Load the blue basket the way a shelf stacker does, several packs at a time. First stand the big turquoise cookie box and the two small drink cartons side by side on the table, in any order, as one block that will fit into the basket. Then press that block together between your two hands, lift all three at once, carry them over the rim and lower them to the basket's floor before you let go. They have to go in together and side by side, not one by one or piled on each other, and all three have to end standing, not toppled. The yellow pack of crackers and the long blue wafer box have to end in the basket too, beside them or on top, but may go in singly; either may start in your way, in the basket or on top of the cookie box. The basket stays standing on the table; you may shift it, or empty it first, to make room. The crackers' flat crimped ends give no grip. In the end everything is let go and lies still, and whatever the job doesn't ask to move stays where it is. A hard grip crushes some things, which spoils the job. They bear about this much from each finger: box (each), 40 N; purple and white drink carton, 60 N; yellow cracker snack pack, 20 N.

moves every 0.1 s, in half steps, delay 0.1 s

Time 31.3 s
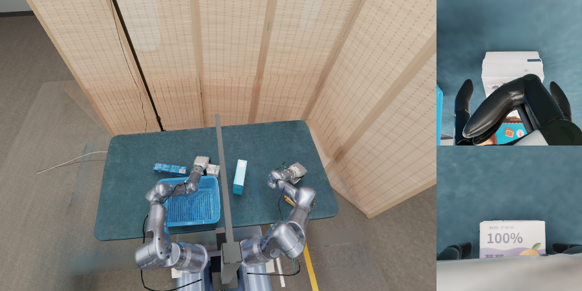C556 R609812408479594527578500563072e589732334 L480812416549587491518500598079e436719341

R500500500500500500460 L500500500500500500460
R500500500500500500460 L499498502500500500460
R500500500500500500460 L499498502500500500460
R500500500500500500460 L500498500500500500460
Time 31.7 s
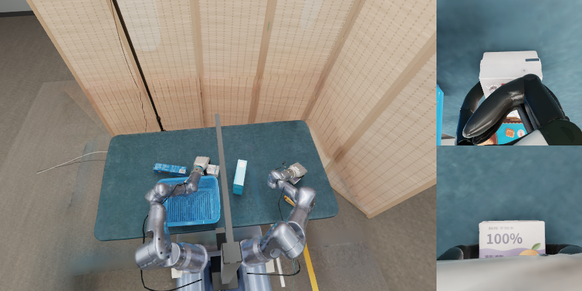C556 R609812408479594527578500563060e589731334 L480812416549587491519500598061e435719341

R500484500 L500482500500500500460
R500468500 L499468502
R506442502 L500442504
R510426502 L502428505
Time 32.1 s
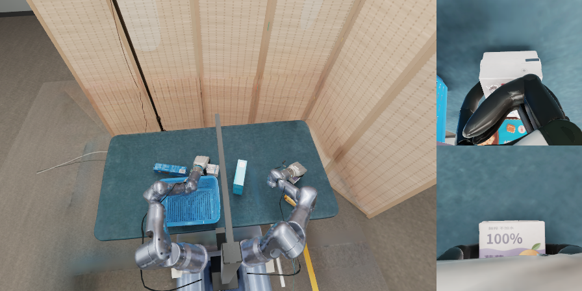C556 R607807407478594526577501563060e591729334 L480807415549587490519501598061e434714342

R510448502 L502450505
R510480502 L502480505
R505498498
R504496501 L504498500
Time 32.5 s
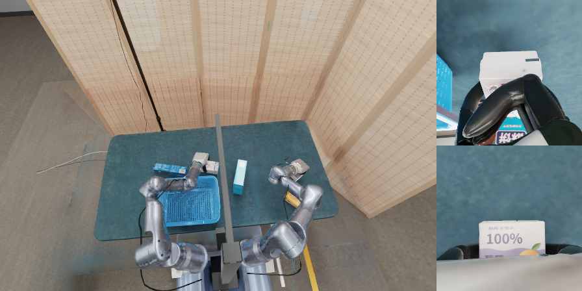C556 R608801408478594527578500563060e594725334 L479801416549587490518501598061e433708343

R504496501 L504498500
R504496501 L504498501
R504496501
R504496501
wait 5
R498504499500496500490 L481490499504502506490
R498508499500492500490 L463480501509504510490
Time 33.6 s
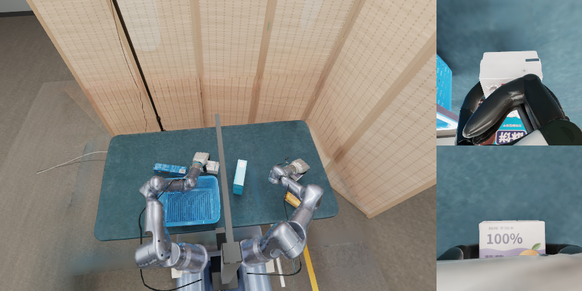C556 R609801408478594527578499563060e594725333 L480800415548587491520500598061e432707343

R496510499498492499490 L441474502513504516490
R496508500500492500490 L430472502516504519490
R493508502500490500490 L431470501516504519490
R494510500500490500490 L431470501517504517490
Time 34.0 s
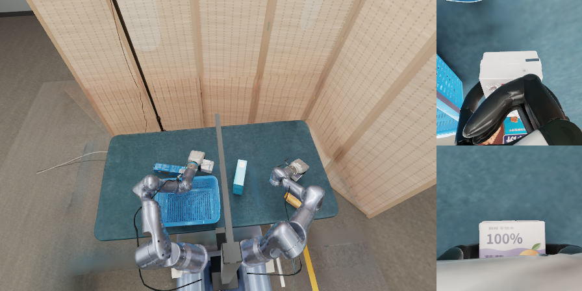C556 R608803408477594526574500568060e595726332 L469794416537593498524492597061e426704342

R496510499500492500490 L431468501517506517490
R494508500500492500490 L431470501514506519490
R494508500500490500490 L431470501514504519490
R493508502500488500490 L431468501517504517490
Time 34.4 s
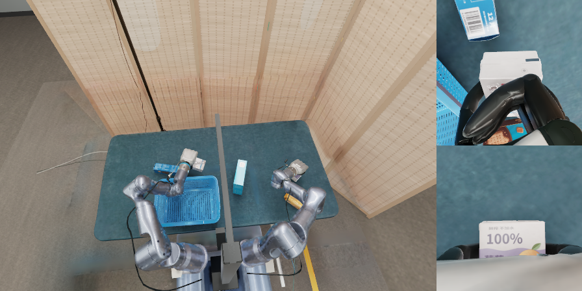C556 R607804408476594524569499572060e597726330 L456788416526596507530485594061e419700340

R496510499500488500490 L430470498517506517490
R494508500500488500490 L429470500516506519490
R494508500500490500490 L432470499516504519490
R494508500500490500490 L432468499517504517490
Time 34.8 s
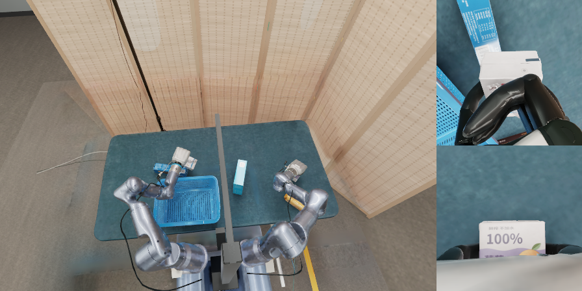C556 R606805408474594522563499577060e599726328 L444781416514597517537478591061e413698337

R492508499499488502490 L432468499517504517490
R492506499499488502490 L429468500517504517490
R494502500500488500490 L432470499517506517490
R494502500500488500490 L430470498516506519490
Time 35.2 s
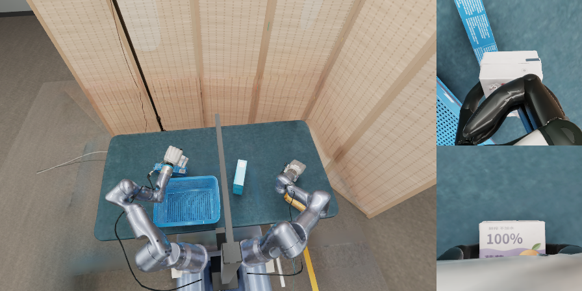C556 R605806408472594520557499582060e601725326 L432775416504596528544473586061e407696333

R494502500500488500490 L429470495516504519490
R494500498500490500490 L429472494516504519490
R493500497500490500490 L427480488513502522490
R492502499500488500490 L428484482512500524490
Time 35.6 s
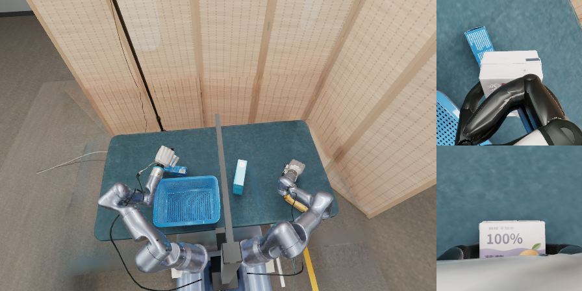C556 R604806408471594518551499586060e603724324 L419770415492592538551471581061e403696329

R492500499499488502490 L430492475512498524490
R494498500499488502490 L433500469509496525490
R494498500500488500490 L437510462507492526490
R492498499500490500490 L443516458505490526490
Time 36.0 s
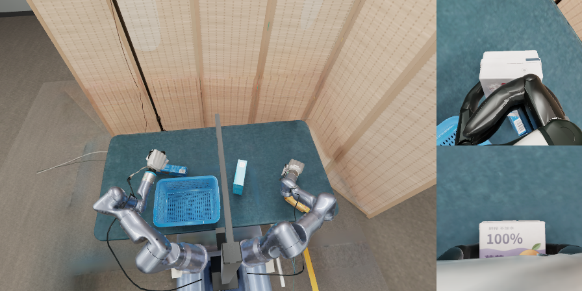C556 R603806408469594516543499590060e605723323 L406769410474586544554476580061e399698326

R492498499500490500490 L447524453502490522490
R494496500500488500490 L448526452502488522490
R494500498498488499490 L451528450502488522490
R493502497497490501490 L453528451502488522490
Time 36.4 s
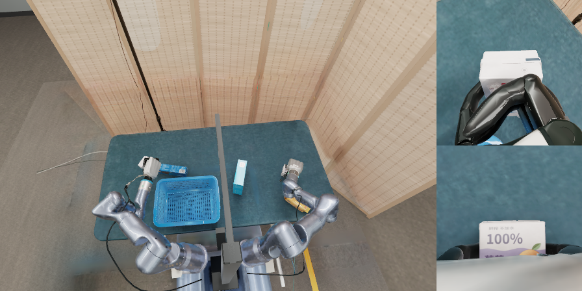C556 R602805408469594514537499593060e606722321 L397774401457579543553483583061e397704323

R492506499499492502490 L449528450501488524490
R494510498500492500490 L448526452503488525490
R494512498500492500490 L449528450503488525490
R493516497499494502490 L451528450503488525490
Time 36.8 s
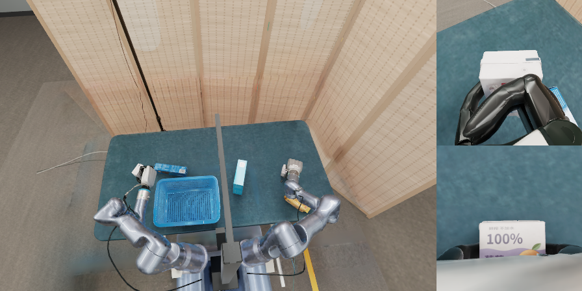C556 R601806408468594512531499595060e607722320 L388780392440569541549491587061e396712320

R493514497499494502490 L451530450501488524490
R493514497499494502490 L452532453502490522490
R493514497 L455538456503490520490
R494514498499496502490e497500503 L460542459503490520490
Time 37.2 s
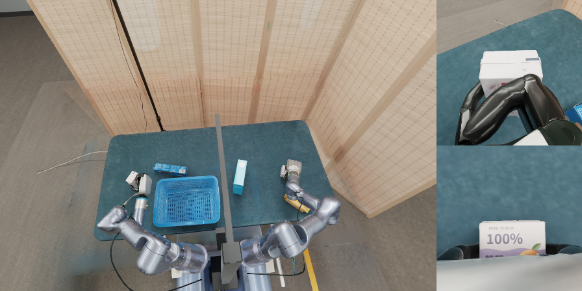C556 R601808408468594511528499596060e607722319 L379786384427557538544497590061e397722315

R494510498e498498506 L476526473499494513490
R498508499 L483526483499496508490
R497506501 L484530487502496507490
R496508500 L486534481500496504490
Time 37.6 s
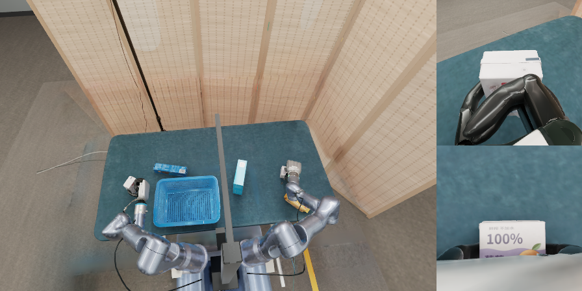C556 R601809408467594510527499596060e607723319 L375792380422552536541499591061e399730311

R492510499 L490528487
R494508498 L492522493
R494508498 L496522494
R494508498 L496518494
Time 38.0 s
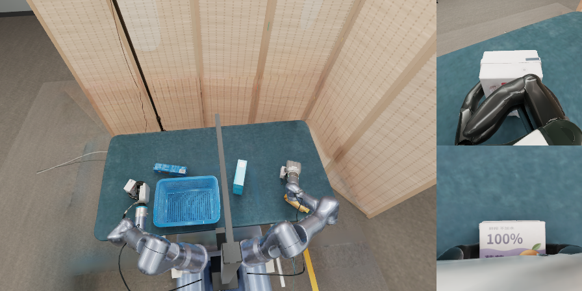C556 R600810408467594510526499596060e606724319 L375797379422551535541499591061e402736308

R494508498 L496514494
R494508498 L496516494
R496510499 L495516496
R496512499 L498516495
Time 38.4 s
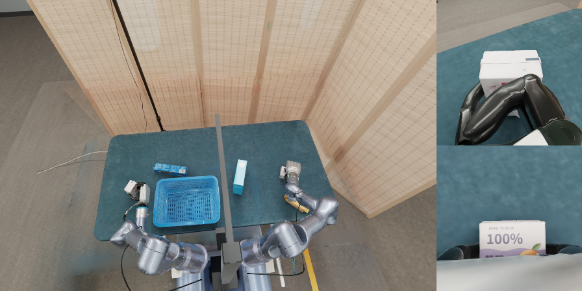C556 R600811408467594510527499596060e606724319 L374800379421551535541499591061e404739306

R494508498 L498508495
R494506498 L498504495
R494504498 L495500496
R494504498 L495500496
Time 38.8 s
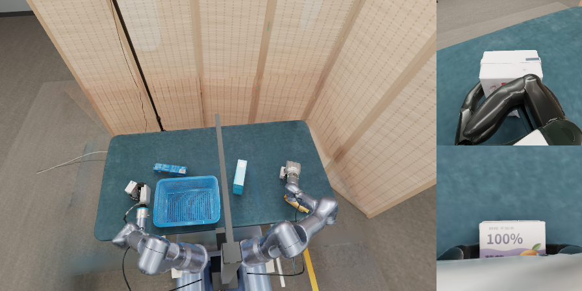C556 R600811408467594510526499596060e606725319 L374801379421551535541500591061e405741306

R496504499 L497500497
R496504499 L498500495
R496502499 L497500497
L497500497
hold
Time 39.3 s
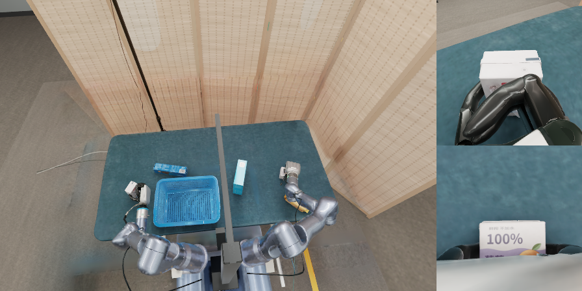C556 R600812408467594510527499596060e606725319 L374801378421551535541500591061e405741306

hold
hold
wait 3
R500500500500498500539 L500500500499500502540
R500500500500498500539 L500500500499500502540
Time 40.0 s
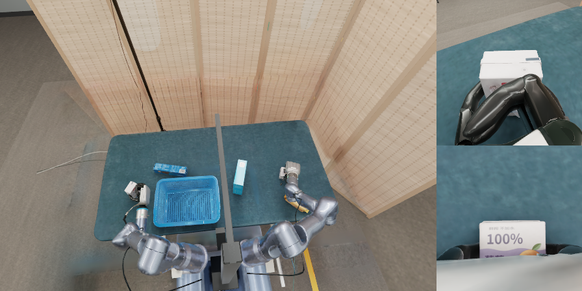C556 R599812408466594510526499597061e606725319 L374801378421550535540500591062e405741305

R503500499499500497526 L500500500500500500528
R503500499498502499507 L502502501500500500508
R500500500498500495500 L500490500500502496500
R500500500496498488500 L501480498498504493500
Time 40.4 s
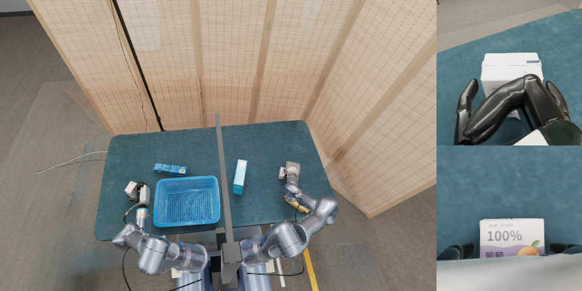C556 R600812408468594509526499596086e605725321 L374801378422551535540500591089e403739306

R498500499495500485500 L497472501500510483500
R496500500495500485500 L500476500501514475500
R494502498495500485500 L497480497502514473500
R494502498497500486500 L497488492500514472500
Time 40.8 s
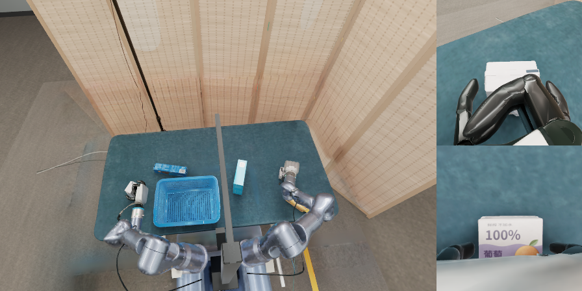C556 R600811408479598506526499597086e603724324 L374796378434563541547491588089e398733306

R494502498497500486500 L495492491500514474500
R496502499495500485500 L494490493499512476500
R496502499495500485500 L493492495497512475500
R496502499495502485500 L495492496496510473500
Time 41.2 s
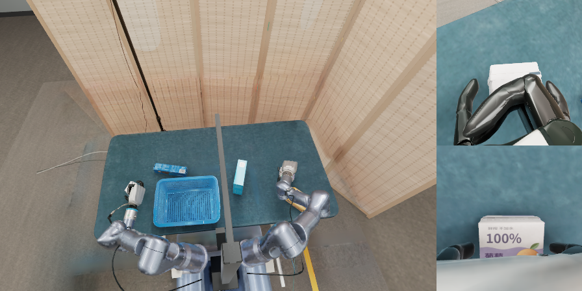C556 R600811408490599504525499597086e600725327 L374795377454576546552481584089e394729304

R498504499495502485500 L494494498491508473500
R496504499495500485500 L496494499488508471500
R499504497495500485500 L496496500483506472500
R497502497495500485500 L499496504481504473500
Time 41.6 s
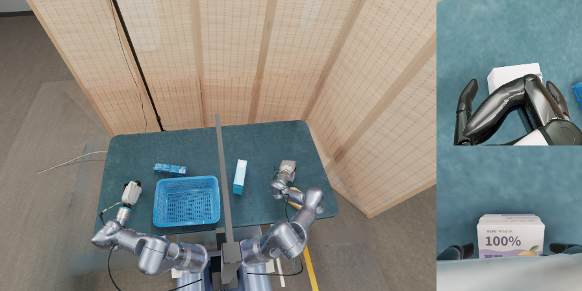C556 R600811408500600501526499597086e596727331 L373794376474587541551476583089e391722305

R496502499495500485500 L500498504476502473500
R496504499495500485500 L500498504475500475500
R499504497495500485500 L498498506475500477500
R497504497495502485500 L500500506473500476500
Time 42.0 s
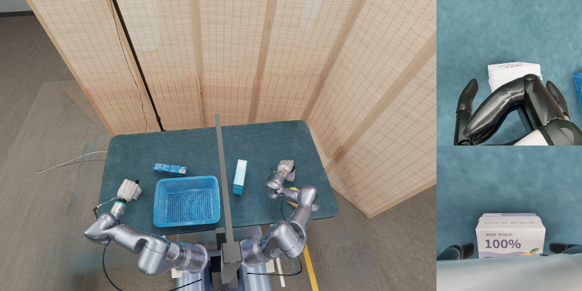C556 R600811408511599498525499597086e591728334 L373794377493597525546481587089e390712309

R497504497495502485500 L500500506473500481500
R496504499494500487500 L500500506476500484500
R499504497493500484500 L500502504478498485500
R499504497495500485500 L498502506480500486500
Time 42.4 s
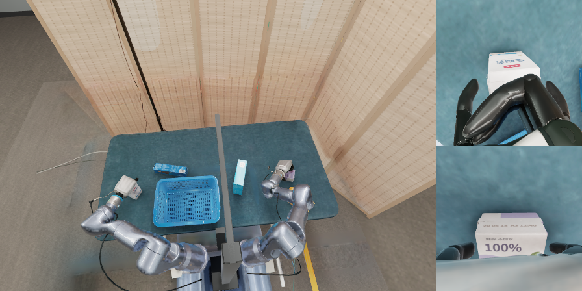C556 R601811408522597495526499597086e586731336 L373794378508599508542489590089e390706313

R493506497495500485500 L498500506482500486500
R497504497495500485500 L496502505481500488500
R496504499495500485500 L499506504483500489500
R499506497495500485500 L496508505484502492500
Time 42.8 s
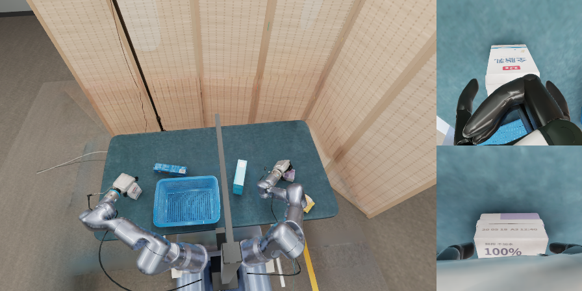C556 R600812408532594492526499597086e580733338 L373794379520598496540496591089e391705315

R494506498495500485500 L500516500488502493500
R494506498495500485500 L499516502493502497500
R494504498497500490500 L501512498
R497502497 L499508497
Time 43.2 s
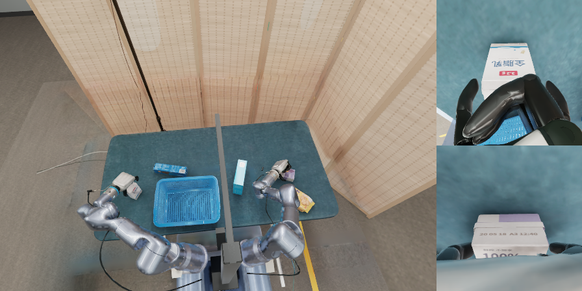C556 R600812408540591491525499597086e575736338 L373796379524597490541500591089e392707315

L499504497
L499504497
hold
L501502498
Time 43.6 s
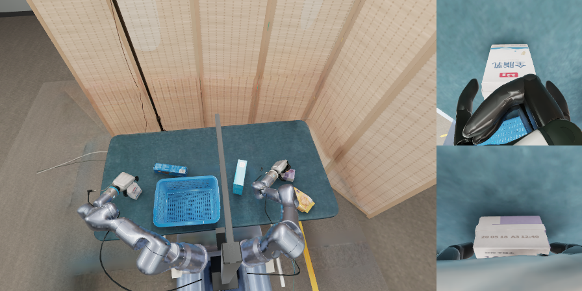C556 R600812408541591490525499597086e574736338 L373796379524597489541500591089e392707315

L501502498
hold
hold
hold
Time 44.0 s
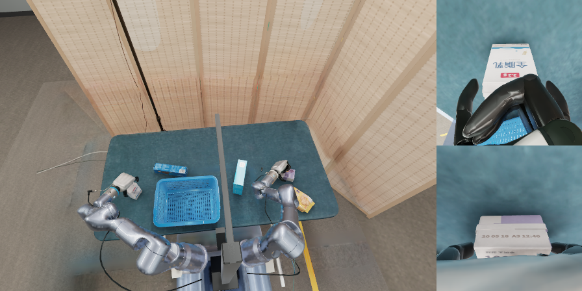C556 R600812408541591490526499597086e574736338 L373797379524597489541500591089e392707315

R500500500498500499460 L500500500500500500460
R500500500498500499460 L500500500500500500460
R500500500499500502460 L500498500500500500460
R500500500499500502460 L500498500500500500460
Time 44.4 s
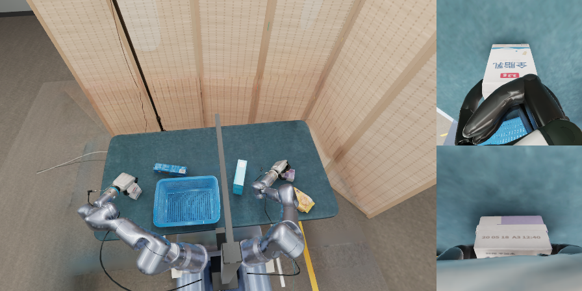C556 R600812408541591489525500597060e574736339 L373797379524597489541501591061e392707315

R500500500500500500460 L499498502500500500460
R500500500500500500460 L499498502500500500460
R500484500 L499482502
R500468500 L499468502
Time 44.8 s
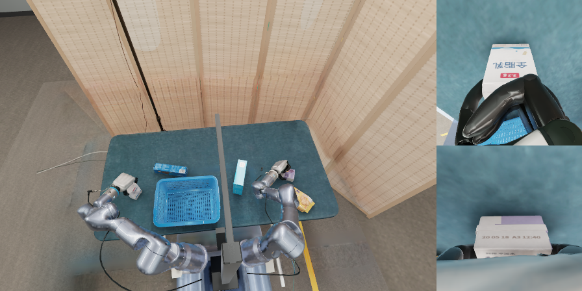C556 R599812408540591489525501597060e576734339 L373796378524596488541501591061e392705316

R506442502 L499442504
R508426501 L502428505
R508450501 L502450507
R508480501 L500480504
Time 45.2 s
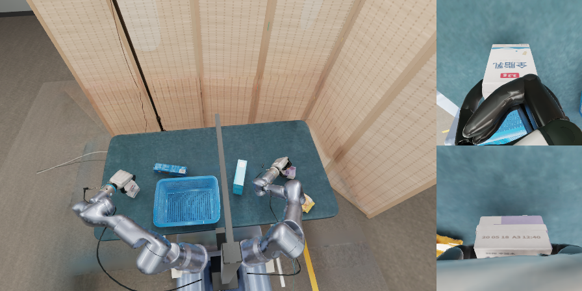C556 R599801408541591490525500597060e580729340 L373785379523597489541501591061e392697317

hold
hold
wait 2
R496498500502500505490 L507470503
R488498497504500510490 L511444504503498499490
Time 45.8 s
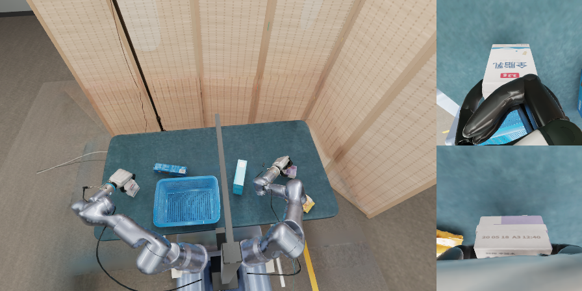C556 R599801408539591490525500597060e582728340 L373784378524596488541501591061e393693317

R484496498506500513490 L527436513505498498490
R484494498506500513490 L542446512504496495490
R482494497505498515490 L557456514503494493490
R478496496507498516490 L561460520505494493490
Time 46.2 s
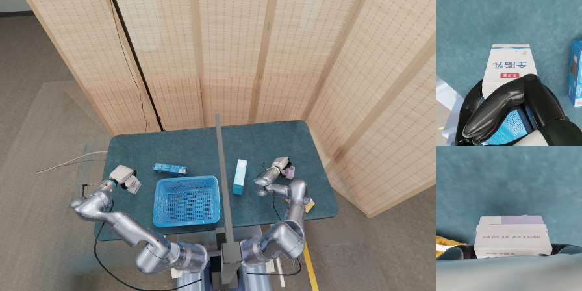C556 R595801407530595493525499597060e585726339 L381773380526596491538498593061e395681318

R478496496508500518490 L565468521507494494490
R475494497506498517490 L565470519505494493490
R479492498506498517490 L568472518506494491490
R477494497508498518490 L567472520506494491490
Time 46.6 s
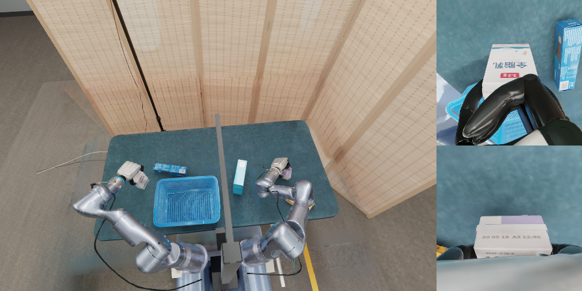C556 R590800406517598498524498597060e589725337 L393767383530595496534493594061e399672318

R476496495508500518490 L568474518506494491490
R475496497506498517490 L567472520505494493490
R475496497506498517490 L570474519505494493490
R477496497506498517490 L570474519505494493490
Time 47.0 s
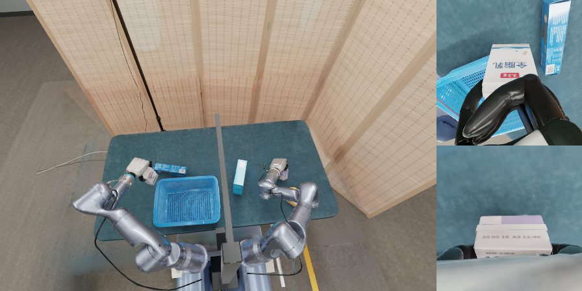C556 R585799405505600502523497597060e593724335 L406763386534594500530489595061e403666318

R475496497508498518490 L571476517503494493490
R475494497508498518490 L571478517503496493490
R475496497505498519490 L573480516502496494490
R475496497505500519490 L573482516
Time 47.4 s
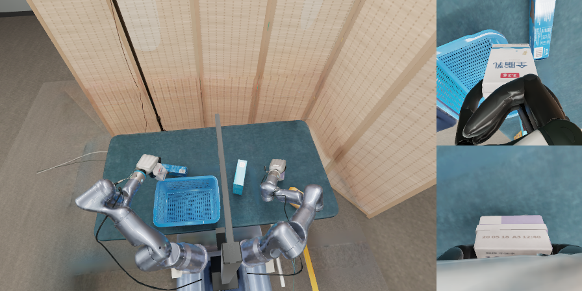C556 R580799404491599506523496597060e596724332 L419759389537593503525486596061e407662319

R475494497505500519490 L576484515501498498490
R474496496506498517490 L574486514
R475496497506498517490 L577492513499498497490
R474496496505498519490 L577492513
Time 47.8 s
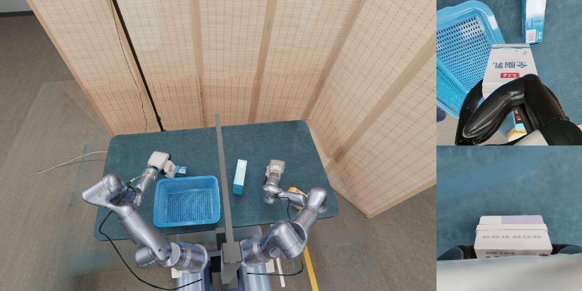C556 R575798402479597510523495597060e599724329 L433757392537593504523487596061e414660322

R474494496505498519490 L579494512497500501490
R474494496505498519490 L577494511
R474496496505498519490 L577494511497500501490
R475496497505498519490 L575496510497500503490
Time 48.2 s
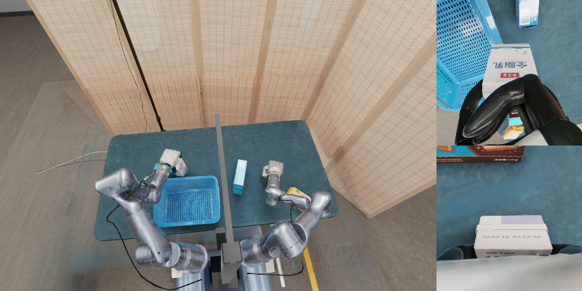C556 R570798401465593513523495597061e602725325 L447756394535594503522489597061e424658327

R474496494505498519490 L579496512497500503490
R474496494505498519490 L577496511497500503490
R474496494505498519490 L577494511497500503490
R472496495503498520490 L577496511
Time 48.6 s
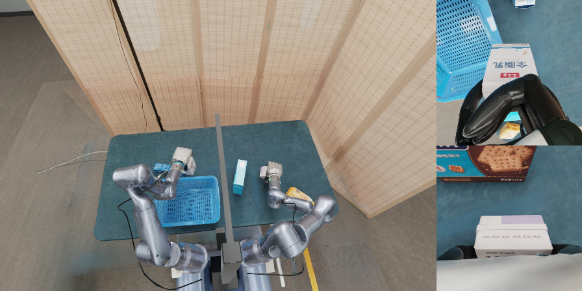C556 R566797400453587516523495597061e604726321 L461755396532595501521492597061e437657330

R470496495503498520490e508502486 L579496512497502503490
R470496495503498520490 L577496511
R474498494503498519490 L579494512497500503490
R474496494503498519490 L578498509
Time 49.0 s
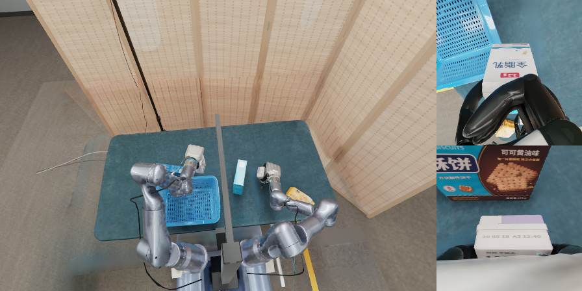C556 R561797399442580517523496597061e606727317 L475755399530596498521495598061e450656330

R471496493503498520490 L578498509497500503490
R469496492503498520490 L576502509
R469498492505498521490 L576508509497500503490
R468498494505498521490 L574516508
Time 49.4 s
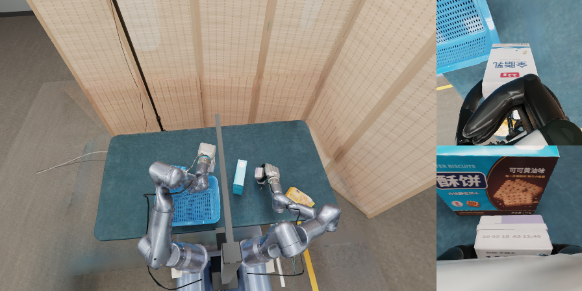C556 R556796397431570518522497597061e607729312 L489755401527596497520498598061e463658328

R471498493503498520490 L571526505497500501490
R472498493503498520490 L563536503
R472500495503498520490 L556548501497500501490
R470504495503498519490 L550554498
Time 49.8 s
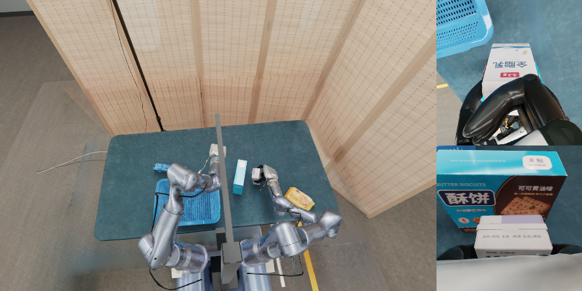C556 R550796396422560518522498598061e607733307 L501762402526596495520500598061e473665329

R468504494503498519490 L539560498
R469504492503498520490 L531562497
R472510495502498518490 L523566496
R475516497501498513490e485524488 L523568496
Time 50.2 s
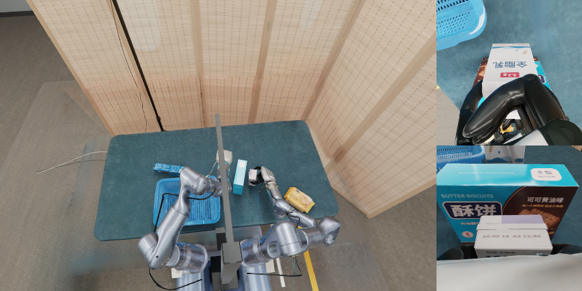C556 R545797395415550519521499598061e605738303 L508774401526596495520500598061e480676331

R473518498502498512490 L523568496
R474518496502498512490 L520562497
R480512496501500509490 L512540498
R489508500 L511532500
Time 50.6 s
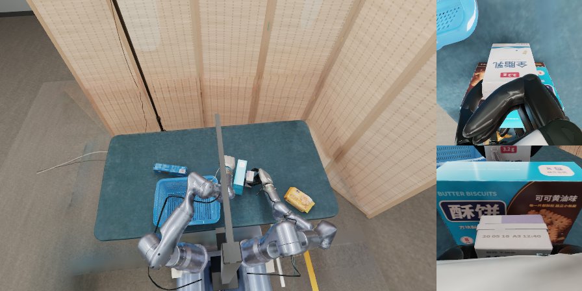C556 R542801394412544519521500598061e603742300 L511786400526597494520500598061e484687332

R493506502 L510530502
R493506502 L510532497
R491504501 L510526497
R493502502 L508518501
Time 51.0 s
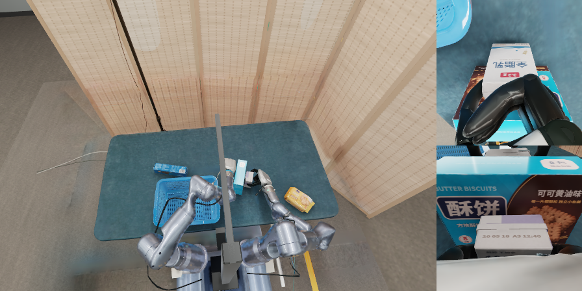C556 R541803394412544519521500598061e601744299 L513792400526597495520500598061e485693332

R494502500 L506516500
R493504502 L504514500
R491504501 L504514500
R491504501501498503490 L504514500
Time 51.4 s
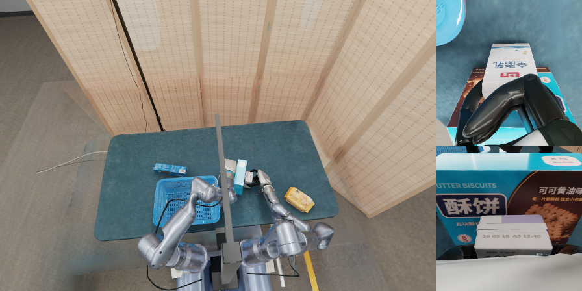C556 R541804395412544519521500598061e601744299 L514795400526596495520500598061e485696332

R491504501 L504514500
R494502500 L503508499
R496498500
R496498500
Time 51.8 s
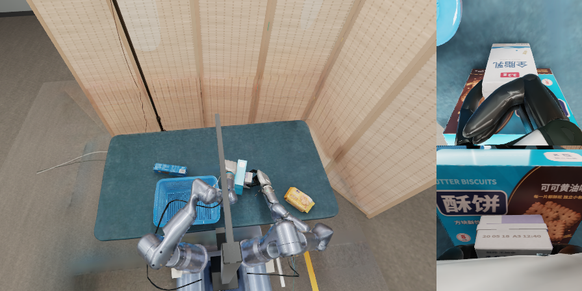C556 R540804395412543519520499598061e600745299 L514796400526597495520500598061e486698331

R496498500
R496498500
hold
hold
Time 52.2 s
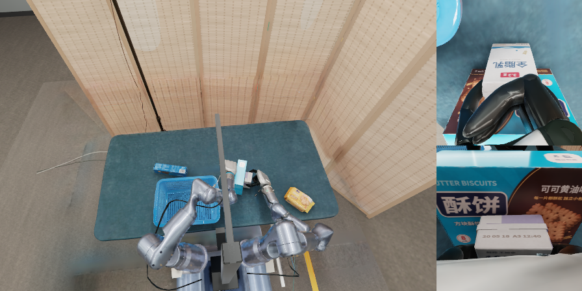C556 R540804395411543518520499598061e600745299 L514796400526597495520500598061e486698331

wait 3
R500500500499500502525 L502500501499500502527
R500500500499500502525 L502500501499500502527
R500500500500500500519 L503500499498500499520
R500500500500500500506 L501502496498500499505
